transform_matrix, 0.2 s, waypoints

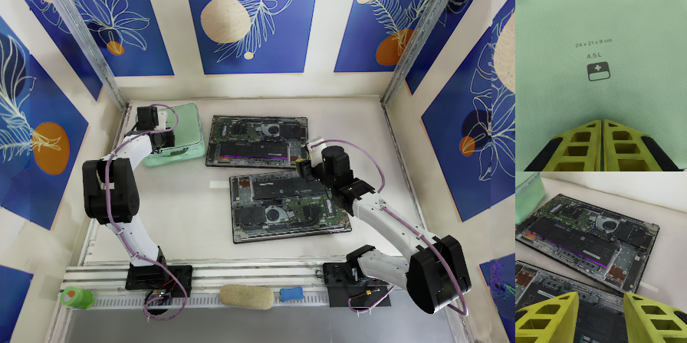R 326 -160 181, 78 35 -52, 41 -91 0, 34. L 481 333 108, 63 4 -78, 6 -100 -1, 0. Camera -164 -9 951, 50 0 -86, -2 -100 -1
right matrix: 0.473 0.409 0.780 0.326 0.213 -0.913 0.349 -0.160 0.855 0.001 -0.519 0.181; gripper: 0.034
left matrix: 0.778 0.055 0.626 0.481 0.037 -0.998 0.042 0.333 0.627 -0.009 -0.779 0.108; gripper: 0.000

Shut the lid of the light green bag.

right matrix: 0.472 0.409 0.781 0.326 0.212 -0.913 0.349 -0.160 0.855 0.001 -0.518 0.181; gripper: 0.035
left matrix: 0.773 0.054 0.632 0.472 0.038 -0.998 0.040 0.330 0.633 -0.007 -0.774 0.106
